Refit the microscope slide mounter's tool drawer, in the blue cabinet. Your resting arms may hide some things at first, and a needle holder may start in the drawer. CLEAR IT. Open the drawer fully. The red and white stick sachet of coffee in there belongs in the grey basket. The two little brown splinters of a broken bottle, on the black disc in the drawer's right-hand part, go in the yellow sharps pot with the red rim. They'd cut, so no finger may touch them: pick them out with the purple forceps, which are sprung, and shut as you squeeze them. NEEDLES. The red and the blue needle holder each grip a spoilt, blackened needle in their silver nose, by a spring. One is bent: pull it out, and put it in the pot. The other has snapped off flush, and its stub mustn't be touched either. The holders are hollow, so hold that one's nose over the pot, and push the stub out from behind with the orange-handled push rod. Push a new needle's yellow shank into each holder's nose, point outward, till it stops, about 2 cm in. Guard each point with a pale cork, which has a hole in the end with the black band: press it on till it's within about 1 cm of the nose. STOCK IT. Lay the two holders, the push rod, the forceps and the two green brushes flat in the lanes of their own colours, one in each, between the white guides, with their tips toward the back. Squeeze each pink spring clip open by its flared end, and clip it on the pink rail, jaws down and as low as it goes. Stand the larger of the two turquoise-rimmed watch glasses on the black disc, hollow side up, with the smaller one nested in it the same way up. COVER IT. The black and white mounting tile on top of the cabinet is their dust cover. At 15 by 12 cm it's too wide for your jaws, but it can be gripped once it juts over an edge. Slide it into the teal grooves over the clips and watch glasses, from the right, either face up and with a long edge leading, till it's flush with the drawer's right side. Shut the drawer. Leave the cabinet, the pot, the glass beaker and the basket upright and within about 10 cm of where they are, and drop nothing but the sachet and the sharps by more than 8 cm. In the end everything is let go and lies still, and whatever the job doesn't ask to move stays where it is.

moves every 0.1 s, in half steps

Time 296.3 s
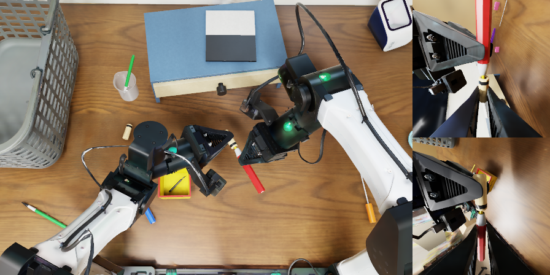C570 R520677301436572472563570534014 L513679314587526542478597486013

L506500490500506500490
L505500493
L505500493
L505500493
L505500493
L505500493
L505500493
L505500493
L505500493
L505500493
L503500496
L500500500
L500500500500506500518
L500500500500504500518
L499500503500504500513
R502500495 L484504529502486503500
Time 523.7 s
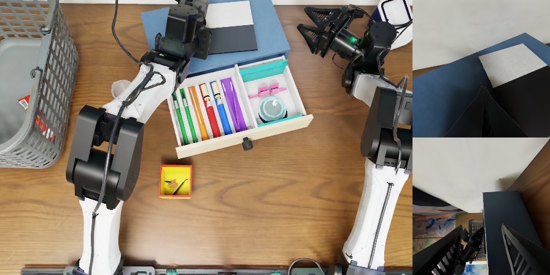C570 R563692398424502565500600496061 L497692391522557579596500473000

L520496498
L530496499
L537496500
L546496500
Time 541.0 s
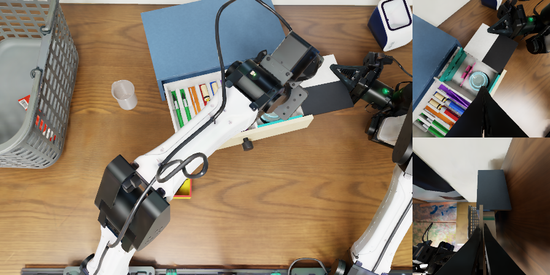C570 R579699367419499558500600501006 L544675338537584539572501430000

R468504493498494497495
R463504491496494497495
R456504490
R448504488
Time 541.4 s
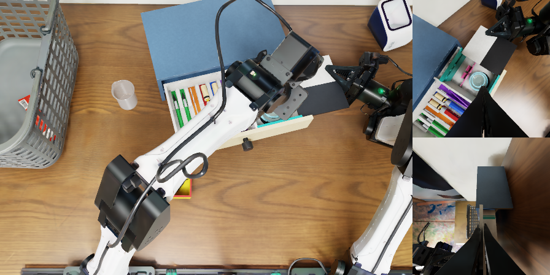C570 R575699366418500557501600501006 L544675338537584539572501430000

R445506487
R446506489
R448506488
R448506488497500504495
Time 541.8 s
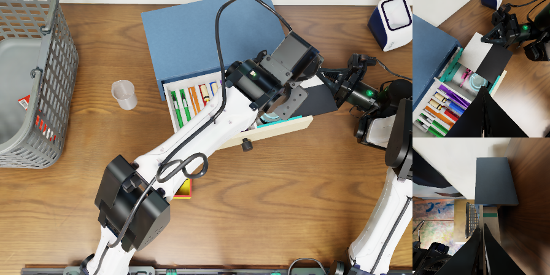C570 R568699364417501556502600502006 L544675338537584539572501430000

R462504494
R476508498493502504495
R487508501493502504495
R489506501493502504495
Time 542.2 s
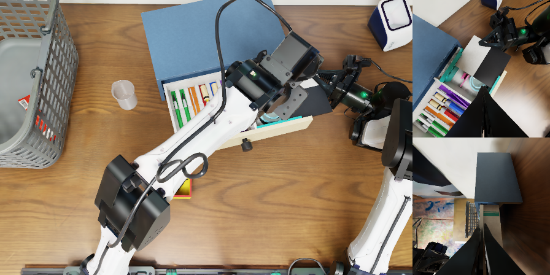C570 R565699363417500555502600503006 L544675338537584539572501430000

R489506501493502504495
R489506501493502504495
R491506500495502503495
R495504503
R495504503
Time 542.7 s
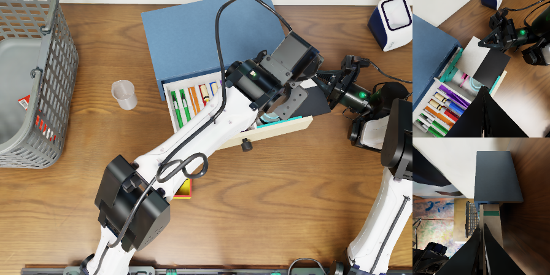C570 R564699363417500555501600502006 L544675338537584539572501430000

R497504502
R497504504
R500504504
R502504503
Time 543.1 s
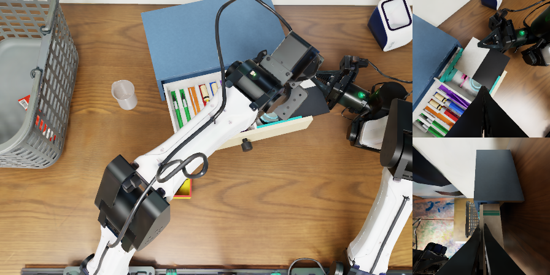C570 R563699363416500555501600502006 L544675338537584539572501430000

R502504503
R502504503
R502504503
R504504503
R502502503498502501523
R501502502498502501523
R505500504500504500516
R515496515502510499500
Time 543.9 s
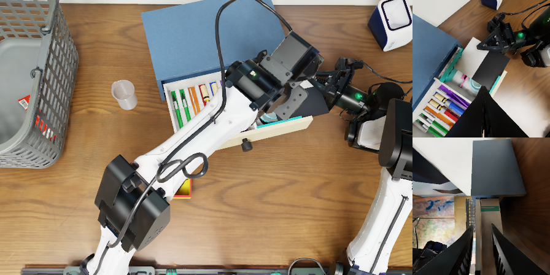C570 R561700361414501551500600498027 L544675338537584539572501430000

R536496507500512500500
R555492496499512498500
R565488489499512498500
R576480487504512495500
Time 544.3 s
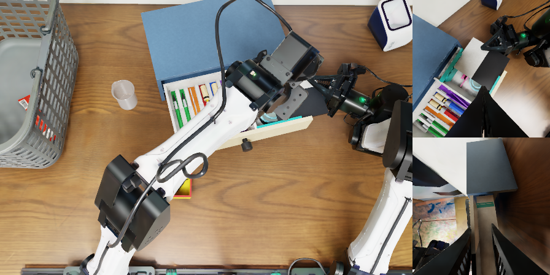C570 R565701358414503551498600491027 L544675338537584539572501430000

R575478486509512495500
R567476485512510493500
R551478492512510493472
R536476503514508492472
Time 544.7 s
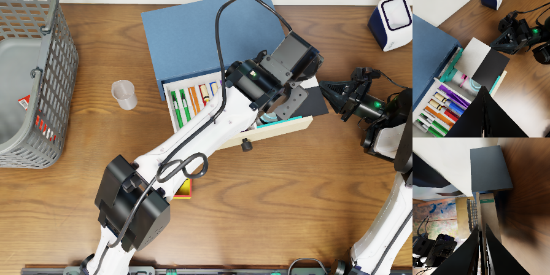C570 R571699355415503552499600493008 L544675338537584539572501430000

R529490507510510494491
R526500506503510498495
R526500506503510498495
R527500508503510498495
R526500506503510498495
R525500507503510498495
R525500507503508498495
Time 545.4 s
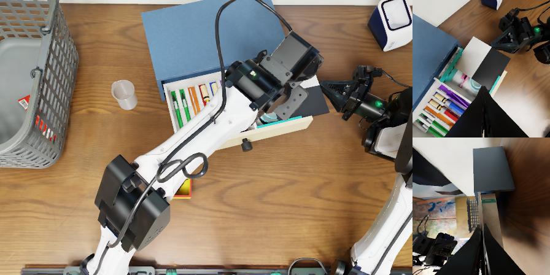C570 R571698355415503552500600495006 L544675338537584539572501430000

R524500505503508498495
R524500505503508498495
R524500505502508499495
R524500505502508499495
R524500505502508499495
R524500505502508499495
R524500505502508499495
R524500505502508499495
R524500505502508499495
R524500505502508499495
R525500507502508499514
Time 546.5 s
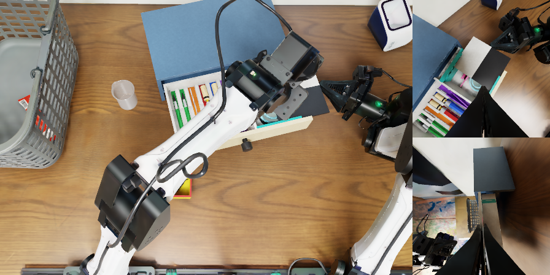C570 R572698355415503552500600495007 L544675338537584539572501430000

R527500508502508499511
R525500507502508499508
R495500507
R479500507
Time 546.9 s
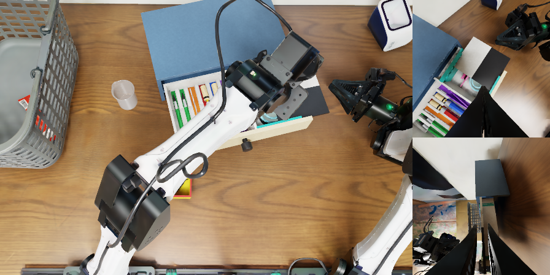C570 R578698355418503557500600495016 L544675338537584539572501430000

R474500507
R473500508
R479500507
R482500505502496499484
R492498507500500500484
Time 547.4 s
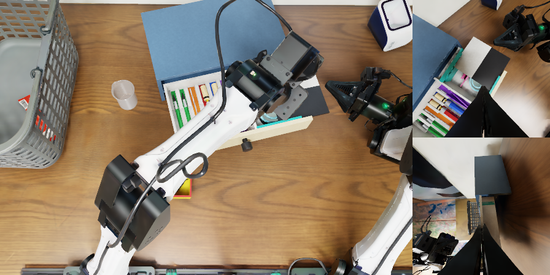C570 R576699355417503555500600495002 L544675338537584539572501430000

R498498505
R500498504
R503498505
R502498503
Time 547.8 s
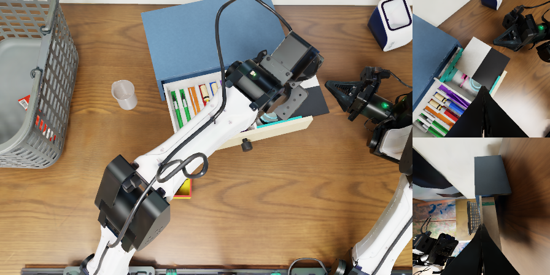C570 R576698356417503556500600495000 L544675338537584539572501430000

hold
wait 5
R489500497
R481500495
R473502492
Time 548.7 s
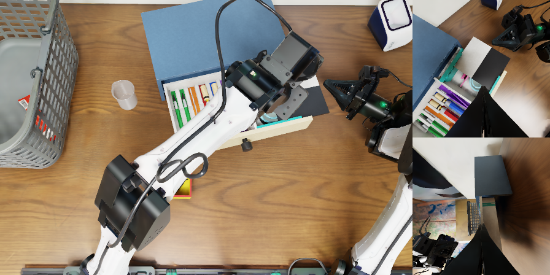C570 R574699356417503556500600495000 L544675338537584539572501430000

R471502489
R466500485
R462496482
R457492481
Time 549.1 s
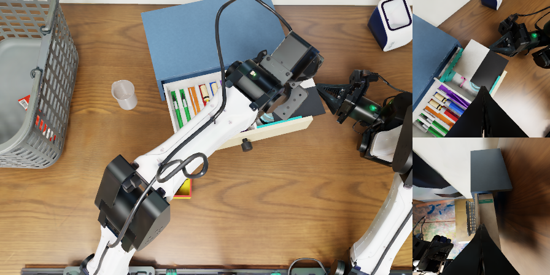C570 R568701354417503556499600493000 L544675338537584539572501430000

R456486483
R463480487506500499500
R468476488508500498500
R476478490
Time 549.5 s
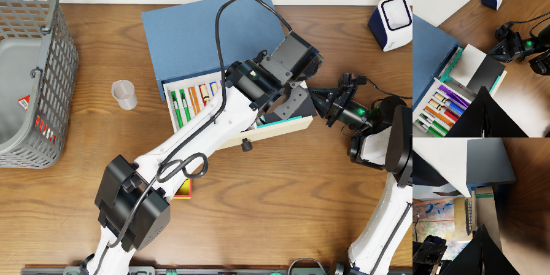C570 R562702353416503555500600494000 L544675338537584539572501430000

R481478490
R483476491
R483476491
R486476492
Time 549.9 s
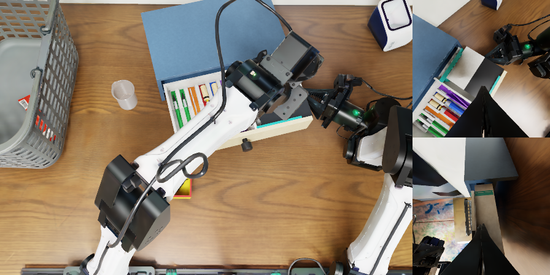C570 R559702352417504555500600493000 L544675338537584539572501430000

R493476492
R496476493
R499476494
R499476494
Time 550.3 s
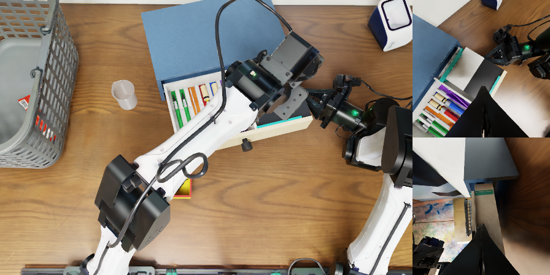C570 R559701352417504555500600493000 L544675338537584539572501430000

R499476494
R497480495
R498488497
R498488497
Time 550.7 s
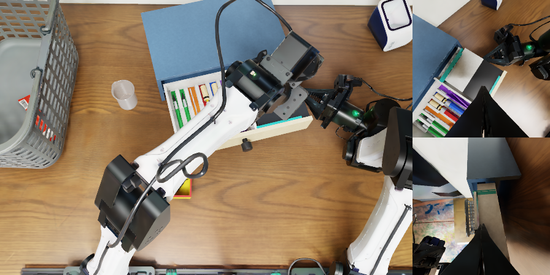C570 R559700352418503557500600494000 L544675338537584539572501430000

R499488498
R499488498
R499490498
R499490498
R499490498
R499490498
R499490498
R499490498
R499490498
R497490499
R499490498
R499492498
R497492499
R497492499
R497492499
R497492499
R508492502
R517492506
R521488509
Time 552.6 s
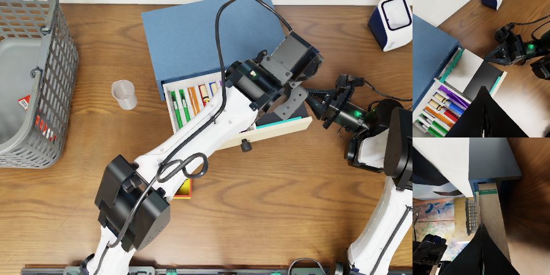C570 R560699351417503555500600495000 L544675338537584539572501430000

R520484512
R518492515
R518490515
R518490515
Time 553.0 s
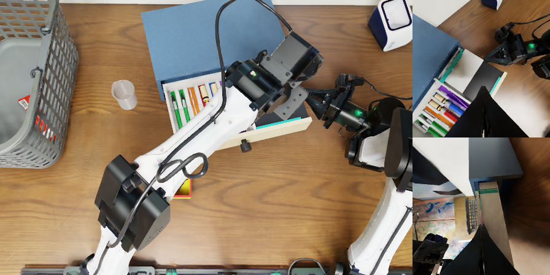C570 R560699351416503554500600493000 L544675338537584539572501430000

R518490515503504498500
R518490515503504498500
R518490515505504497500
R518490515506506499500
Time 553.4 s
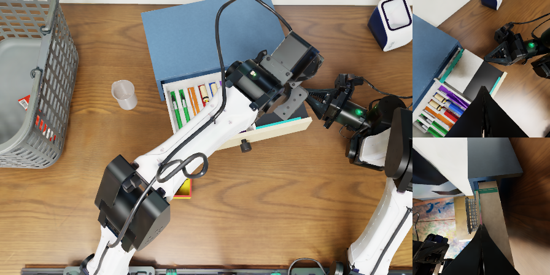C570 R560699351415504553499600492000 L544675338537584539572501430000

R517490514508506498500
R515492515506506499500
R516496512502508499500
R516498512502508499500
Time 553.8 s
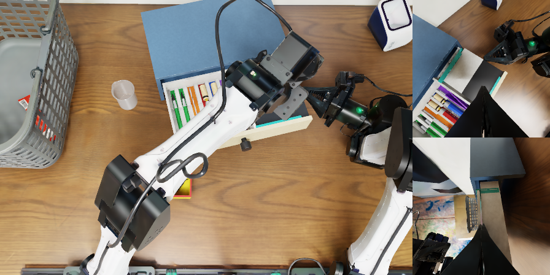C570 R560698351415503552500600494000 L544675338537584539572501430000

R516500512502510499500
R515500510500508500500
R500528500489506504500
R476578486471500509500
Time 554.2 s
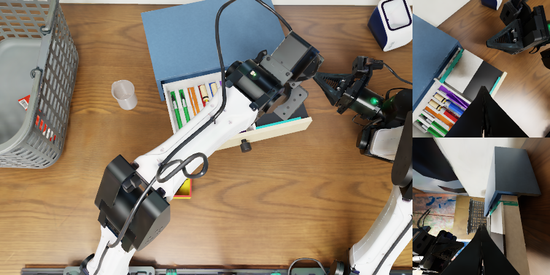C570 R565687354417499556504600509000 L544675338537584539572501430000

R478584485469498510500
R479576487473498508500
R483554491481498506500
R490528494490498503500
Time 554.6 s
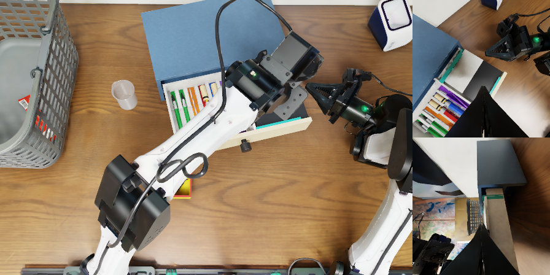C570 R563696353417502556501600497000 L544675338537584539572501430000

R496512497
R499506498
R499504498
hold
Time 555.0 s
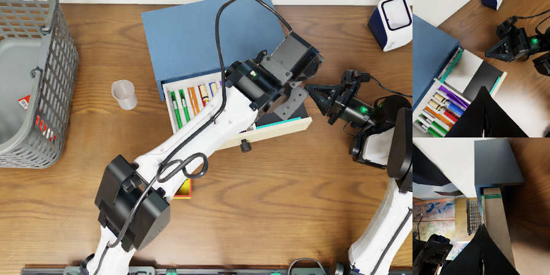C570 R562697352417503556500600496000 L544675338537584539572501430000

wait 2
R494504497
R490506494
R487506493
R488504495
R489500497
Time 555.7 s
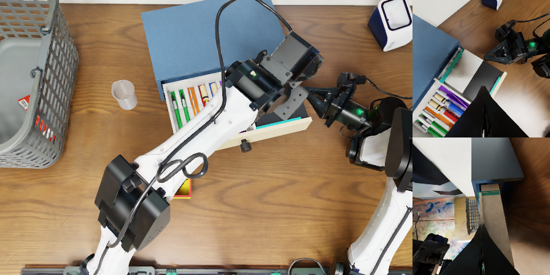C570 R560698351416503555500600495000 L544675338537584539572501430000

R489498497
R489498497
R489496497
R492494498
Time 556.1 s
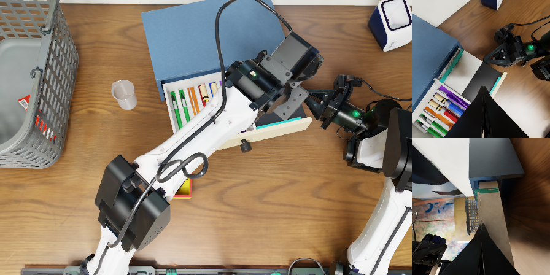C570 R559699350417503555500600494000 L544675338537584539572501430000

R496492500
R496490500
R496490500
R496490500
R497490499
R496490497
R496492497
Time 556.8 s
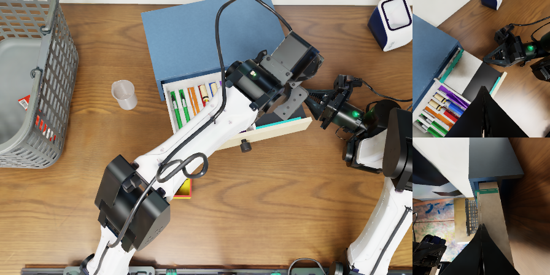C570 R559699351417503556500600494000 L544675338537584539572501430000

R497492499
R497492499
R497492499
R497492499
R497492499
R497492499
R497492499
R497494499
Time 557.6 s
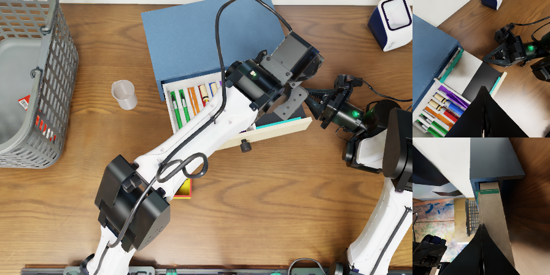C570 R558699351418503557500600495000 L544675338537584539572501430000

R497496499
hold
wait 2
R521494504 L476508470501486502500
R543488508 L452516440503472501500
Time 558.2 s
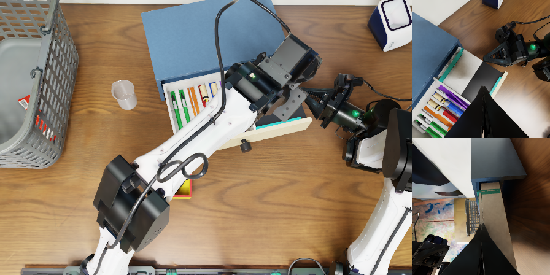C570 R558698351417503556500600495000 L542678337536585539573501432000

R573470512 L422524413505460502500
R599452513 L413508407510454497500
R619440516 L406512418515452494500
R618434514 L401530429515448494500
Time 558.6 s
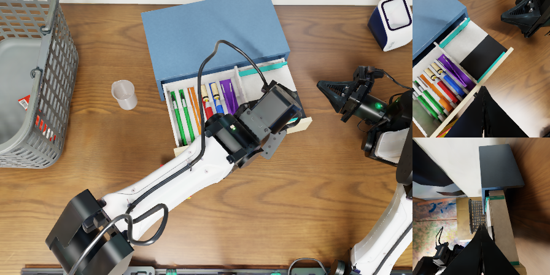C570 R571691353416503555500600495000 L531684321528583548584502446000

R606442509 L400554437513448495500
R598446507 L404564444515450494500
R568466503 L412566453516452491500
R545484502 L415564458516454491500
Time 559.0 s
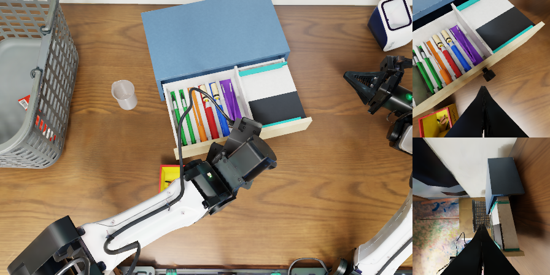C570 R582684353416502554500600497000 L518696311520579558594502466000

R529494502 L439538477512466493500
R528496505498506501500 L460512490508476498500
R530496508500508500500 L480492502508486498500
R530496508500508500500 L487488501508492498500
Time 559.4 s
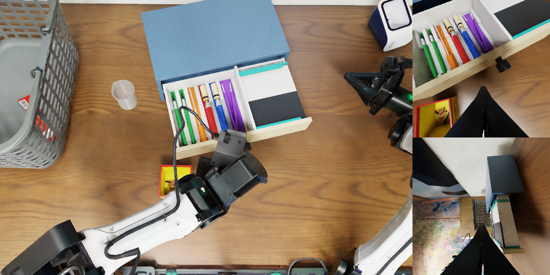C570 R582684353415502553500600495000 L513700309514577562597502475000

R525496509502508499500 L488490500506494499500
R517498506 L490490499506496499500
R507500505 L492494498
R504500503 L495500498
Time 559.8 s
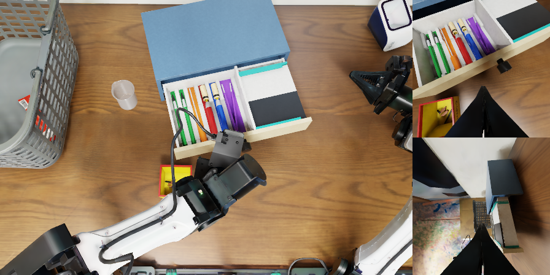C570 R585683353416502555500600495000 L512698309514576564597502477000

hold
hold
hold
hold
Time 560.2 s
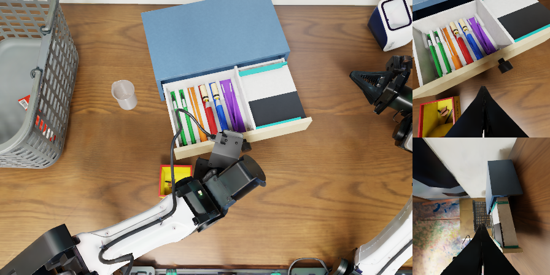C570 R585683353416502555500600496000 L512699309513575564597502478000

hold
L495514519
L489528538
L485532543
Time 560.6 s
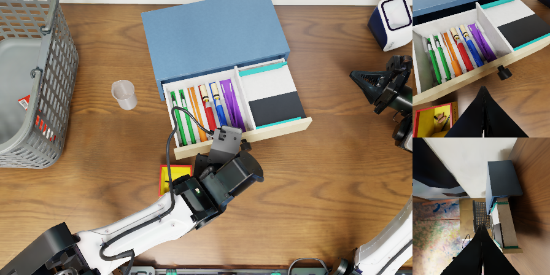C570 R585683354417502555500600496000 L512698313515573567598499480000

L482540538491504509500
L487534530491506508500
L491526533492508507500
L489518550494506506500
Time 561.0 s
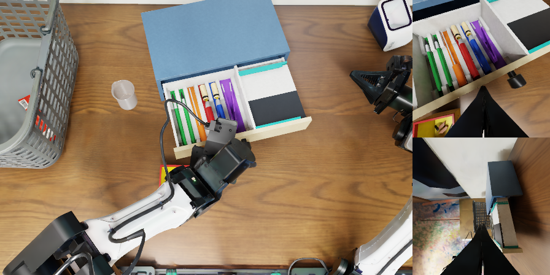C570 R585683354417502555500600496000 L510702317515575564598499478000

L481512573497504506500
L478504592
L480496603
L479494606
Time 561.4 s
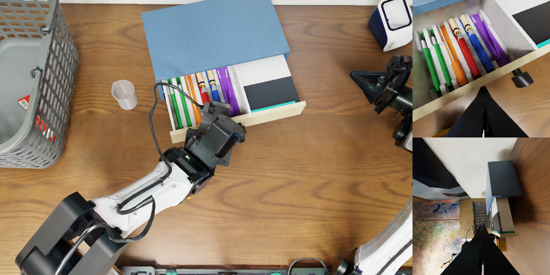C570 R585683354417502555500600496000 L506704328515577563598499478000

L478494604
L478494604
L478494604
L478496604
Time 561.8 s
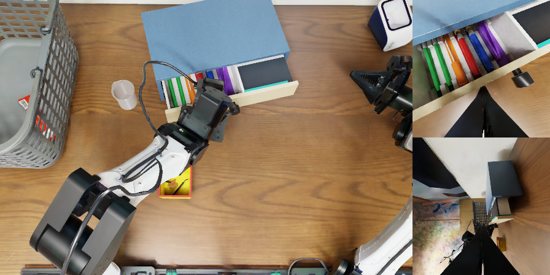C570 R585683354417502555500600496000 L503704341514577562598500478000

L478496604
L483496588
L486496570
L491496553
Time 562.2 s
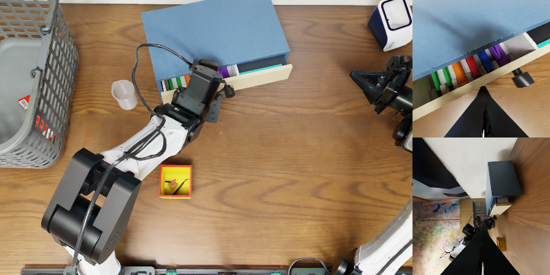C570 R585683354417502555500600496000 L501704352514576563598500478000

L491496549
L491496549
L492496551
L492496551
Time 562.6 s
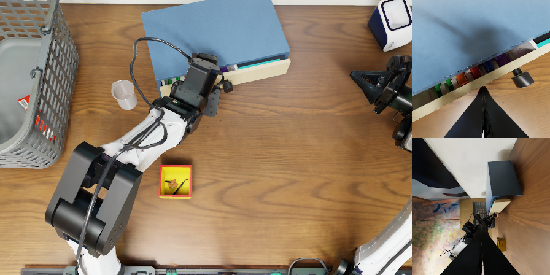C570 R585683354417502555500600496000 L500704355514577563597501478000

L490496552
L491496542
L494496533
L495496528
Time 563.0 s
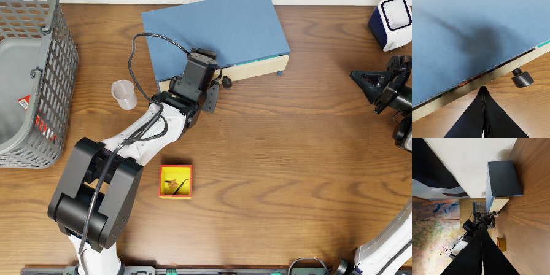C570 R585683354417502555500600496000 L499704358514577563597501477000

L495496528
L495496528
L495496524
L493494520
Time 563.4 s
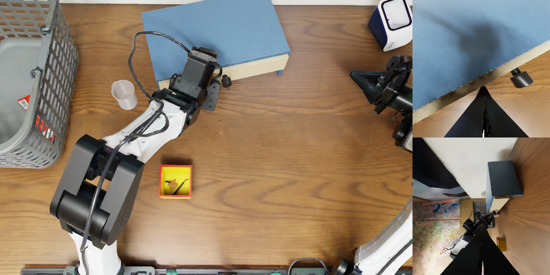C570 R585683354417502555500600496000 L500705359515577561597500475000

L491492521504496500500
L490492519505496502500
L490492519505496502500
L488492520505494502500
L488490520507494501500
L488490520507494501500
L487492519505494502500
L487490519505494502500
R500502500500500500540 L499486489505494502500
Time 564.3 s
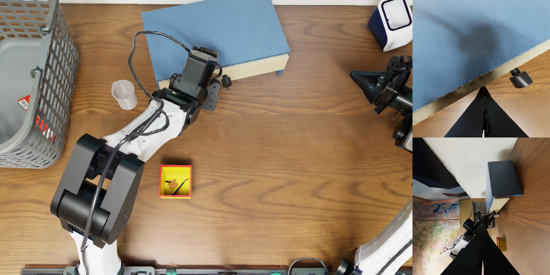C570 R585683354417502555500600496008 L500705359516578561597500475000

R500500500500500500540 L508482461505494502500
R500502500500500500540 L515456432505494502500
R500502500500500500540 L519430407504496500500
R500500500500500500540 L529410392501498497540
